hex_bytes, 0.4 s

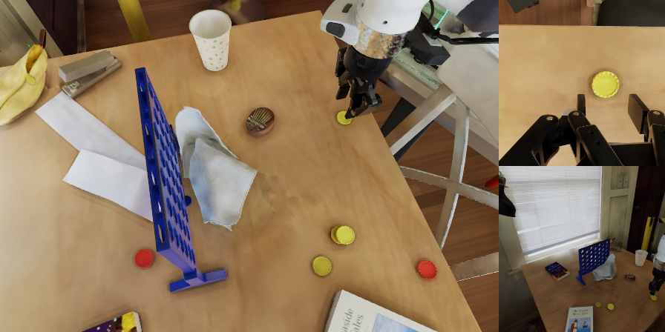R 194 540 403, -1 100 0, 26 0 -97, 47. Camera 587, -1 90 44, 100 1 0

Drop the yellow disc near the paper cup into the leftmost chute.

8027FD89C800800800799
